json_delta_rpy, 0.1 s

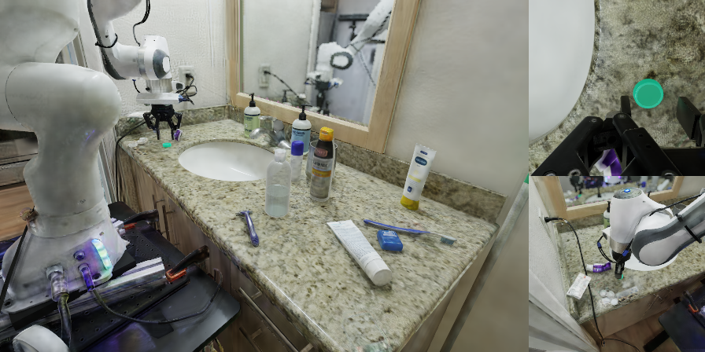R 414 386 37, 0 1 -100, -76 65 1, 48. Camera -99 -579 382, 67 60 -44, 67 -74 3

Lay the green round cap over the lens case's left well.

{}
